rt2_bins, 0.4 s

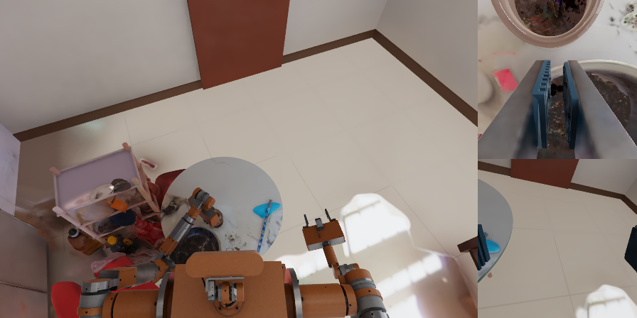R 391 -382 258, 94 2 -35, 13 -95 29, 88. L 431 140 139, -4 -2 -100, -70 -71 4, 7. Camera -81 -42 1470, 55 1 -83, -3 -100 -2

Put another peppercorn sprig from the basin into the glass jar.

0 128 128 128 128 128 128 0 151 108 147 132 123 128 250
